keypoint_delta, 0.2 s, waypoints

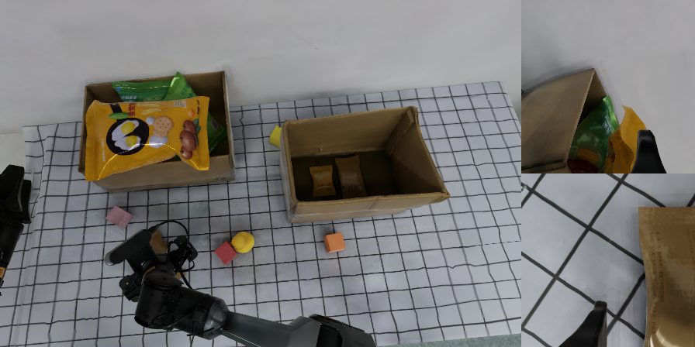R -209 728 77, -28 90 35, 78 0 62, 99. L -385 503 179, 2 13 99, 35 -93 12, 42. Camera 759, 1 93 36, 100 -1 0

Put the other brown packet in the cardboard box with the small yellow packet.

R497509501492496499499499505 L500500500502496501499504500
